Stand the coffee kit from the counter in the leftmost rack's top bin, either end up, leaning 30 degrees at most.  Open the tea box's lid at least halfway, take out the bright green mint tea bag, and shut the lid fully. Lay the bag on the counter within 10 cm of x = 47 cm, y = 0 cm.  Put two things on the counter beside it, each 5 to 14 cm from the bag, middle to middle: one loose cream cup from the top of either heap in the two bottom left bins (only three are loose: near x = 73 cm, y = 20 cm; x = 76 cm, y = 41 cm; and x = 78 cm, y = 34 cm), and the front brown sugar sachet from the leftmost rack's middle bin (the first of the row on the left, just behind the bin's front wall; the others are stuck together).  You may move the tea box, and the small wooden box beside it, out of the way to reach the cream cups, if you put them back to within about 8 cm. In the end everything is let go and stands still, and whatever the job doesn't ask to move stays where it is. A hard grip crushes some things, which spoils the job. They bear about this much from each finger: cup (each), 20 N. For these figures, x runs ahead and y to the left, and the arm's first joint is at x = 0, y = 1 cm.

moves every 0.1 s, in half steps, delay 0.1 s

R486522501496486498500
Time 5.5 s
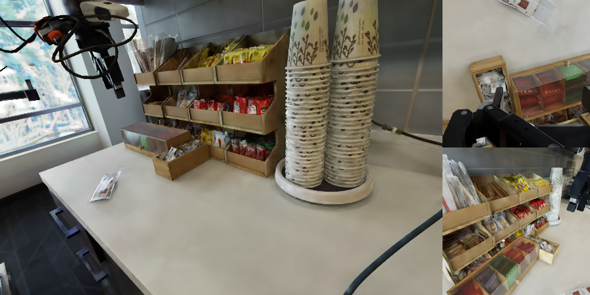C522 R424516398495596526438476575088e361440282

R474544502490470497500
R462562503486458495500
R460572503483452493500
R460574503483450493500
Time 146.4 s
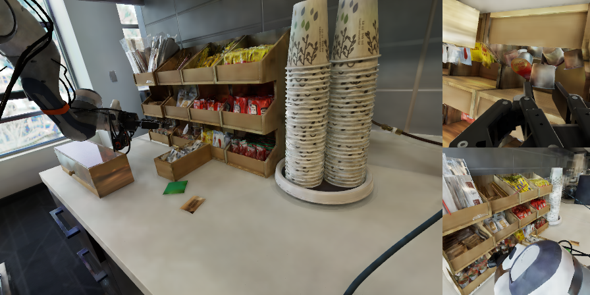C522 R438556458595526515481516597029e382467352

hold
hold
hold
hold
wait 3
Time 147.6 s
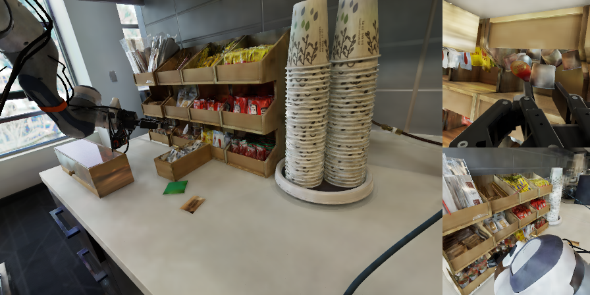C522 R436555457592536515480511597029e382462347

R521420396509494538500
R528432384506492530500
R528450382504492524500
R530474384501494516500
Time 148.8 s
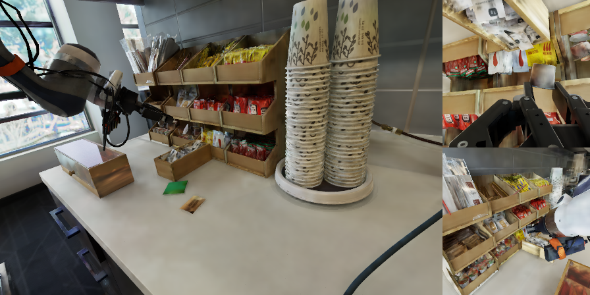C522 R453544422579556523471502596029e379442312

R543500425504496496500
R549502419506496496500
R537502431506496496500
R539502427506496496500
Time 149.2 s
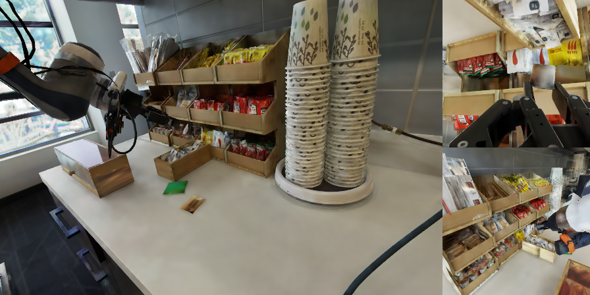C522 R460545412580555525469502595029e378441307

R541502425504496496500
R547504419504496496500
R538502433
R537506431506498498500
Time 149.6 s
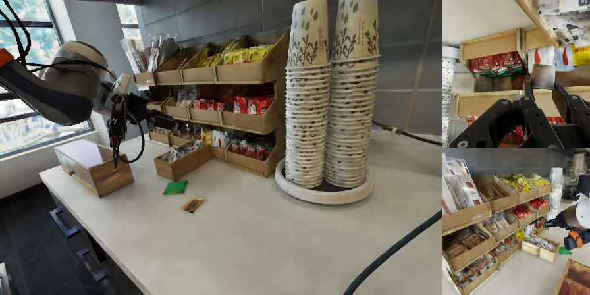C522 R467546402580554527467502594029e378440303

R539510429506496498500
R547516421506496496500
R536512435
R530528442
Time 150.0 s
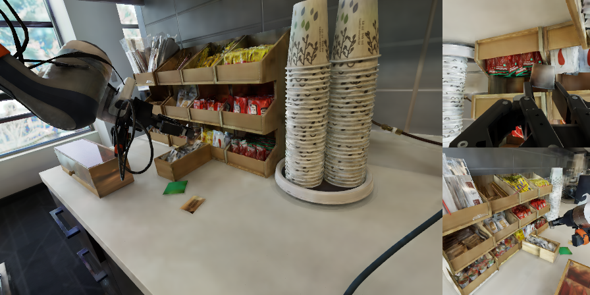C522 R473548393580553528466502594029e378440301

R525544450
R525554450504496500500
R525574456
R524584464
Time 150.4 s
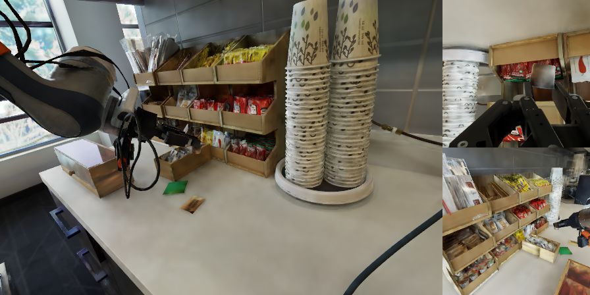C522 R476554385580552530464502593029e380440301

R518586475
R515564487
R515554491
R516544493
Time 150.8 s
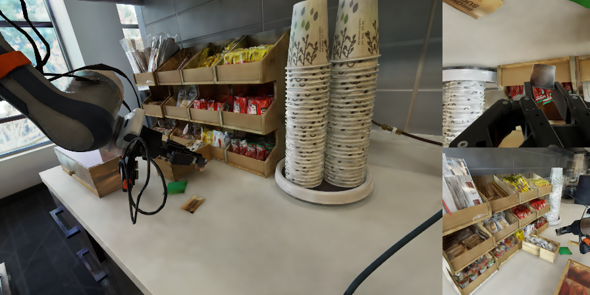C522 R477564382579554529464502593029e385441305

R516540495
R516536495
R516532497
R514524497
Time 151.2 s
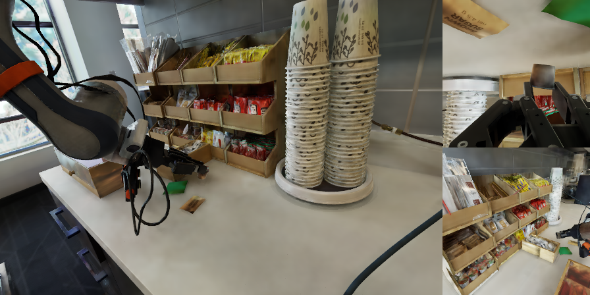C522 R478569381579553529464502593029e388443308

R514522499
R514520501
R512522503
R512522503
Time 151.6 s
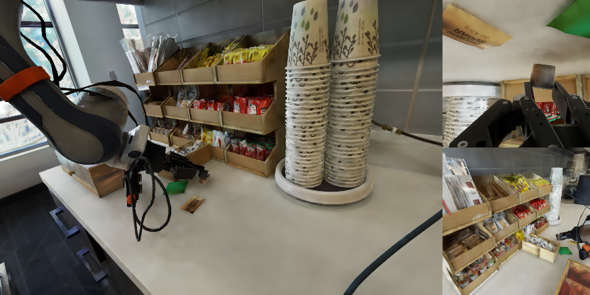C522 R478572380579553529464502593029e389443310

R512518505
R513512507
R513506507506500498500
R511504509506500498500
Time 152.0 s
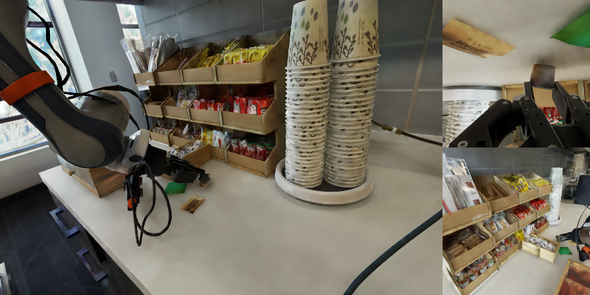C522 R478574379579554529465502594029e391444311

R511502509506500496500
R509504507
R506504506
R502504504
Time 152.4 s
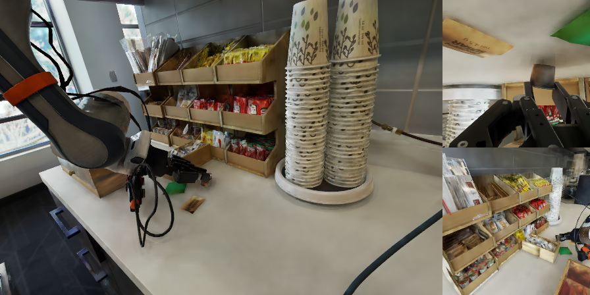C522 R479574380580552530465500594029e391444311

hold
hold
hold
hold
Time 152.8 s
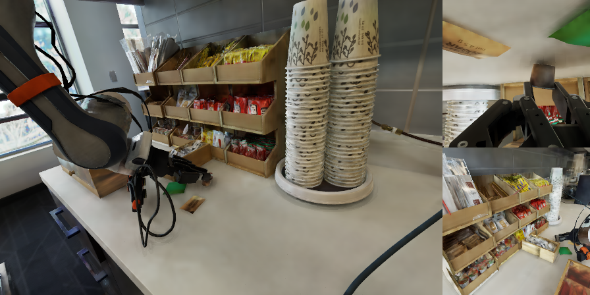C522 R479574381580551530465500594029e392445312

R500500498498500502517
R500498498498500502517
R490480495498500502514
R479462491498498502505
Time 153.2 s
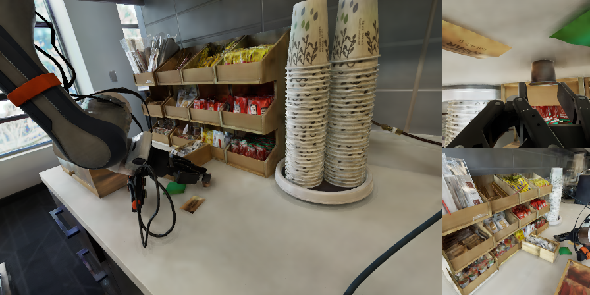C522 R480574381580551530465500594046e391444311

R463436486496496504500
R449414481495496508500
R428390473489492521500
R413372466484488529500
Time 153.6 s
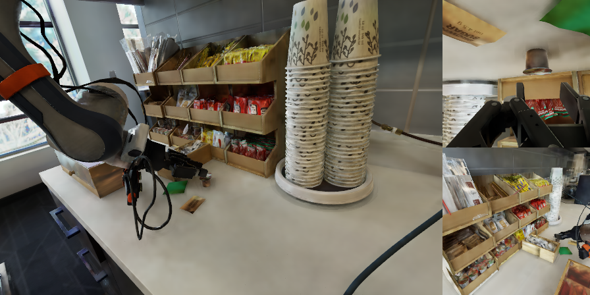C522 R475568381577556531463500593046e385442305

R409376464484486531500
R422394469490486523500
R410398472488482525500
R400422479488482523500
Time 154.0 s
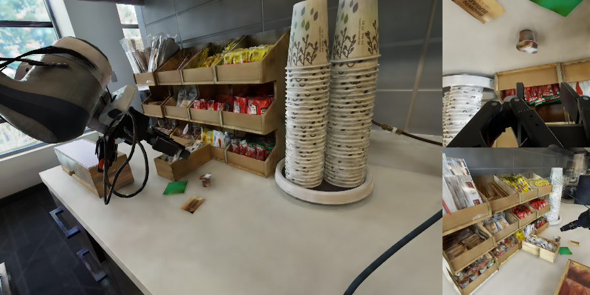C522 R466552378566568530458500591046e373439293

R387432484488482525500e384516380
R377434486488480523500e400526352
R393446487491482519500e419524367
R385458486493482515500e434530360
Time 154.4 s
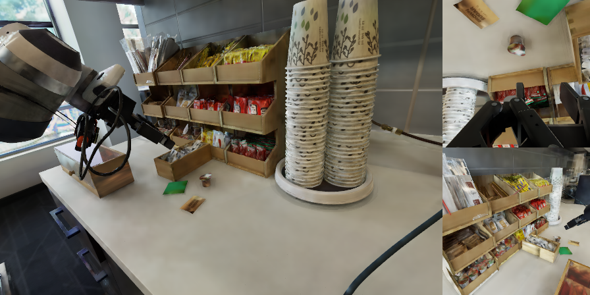C522 R456545379558576530453501588046e363440283

R379472484493484513500
R379480486493486513500
R409486486497490510500
R413488490497490508500
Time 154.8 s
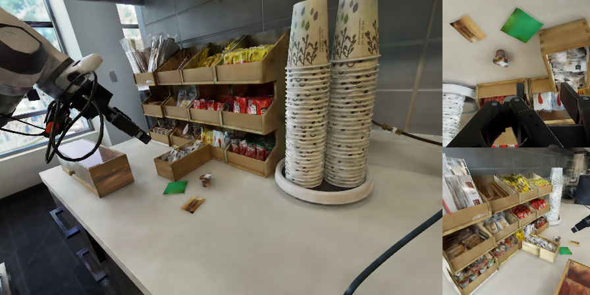C522 R441542380552580530448502585046e357443269

R411492492497490508500
R398494497495488510500
R418494496497490510500
R414494496497490510500
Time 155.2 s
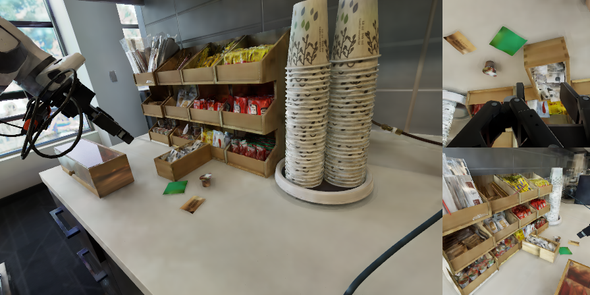C522 R430541380548582531444502583046e357445261

R410494496495490510500
R396494499495488510500
R416494498497490508500
R414494496497490508500
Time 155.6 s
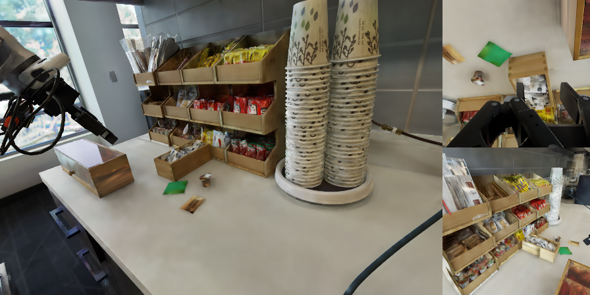C522 R418541382545584531441502581046e358448256

R410496496495490510500
R394496499493490513500e535522454
R416496498495492510500
R414494498497492510500
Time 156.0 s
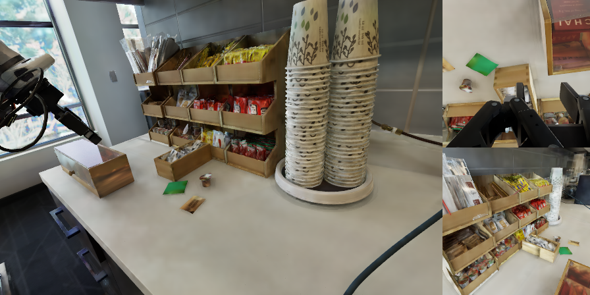C522 R407541383541586530437502578046e360449252

R410494500497492512500
R396494503495492512500
R418494502495494510500
R416500508497494510500
